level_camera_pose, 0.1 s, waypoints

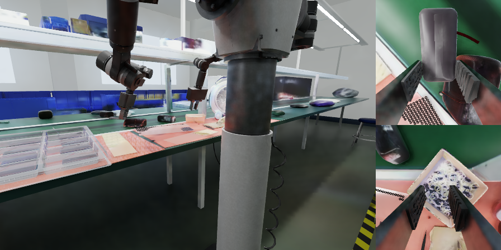R 37 140 1196, -22 94 27, 78 0 63, 32. L -380 172 1029, -32 95 -4, 6 6 100, 46. Camera 237, 0 21 98, 100 0 0
R509535549478594527578500563032 L405543507468595496506506600046

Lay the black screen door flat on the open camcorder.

R509535549478594527577500564032 L428540522476597506524500597001
